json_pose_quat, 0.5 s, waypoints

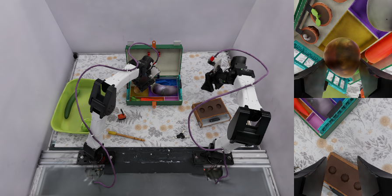R 344 -281 191, 49 59 -64, 69 -71 -12, 54. L 405 84 81, 30 -7 -95, -76 -62 -20, 56. Camera -209 11 972, 51 3 -86, 1 -100 -3
{"right": {"position": [0.344, -0.281, 0.191], "rotation": [0.209, -0.848, -0.318, -0.370], "gripper": 0.054}, "left": {"position": [0.405, 0.084, 0.081], "rotation": [0.037, -0.887, 0.433, -0.153], "gripper": 0.056}}

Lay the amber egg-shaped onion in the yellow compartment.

{"right": {"position": [0.345, -0.281, 0.191], "rotation": [0.208, -0.848, -0.318, -0.370]}, "left": {"position": [0.410, 0.087, 0.063], "rotation": [0.035, -0.888, 0.430, -0.161], "gripper": 0.015}}
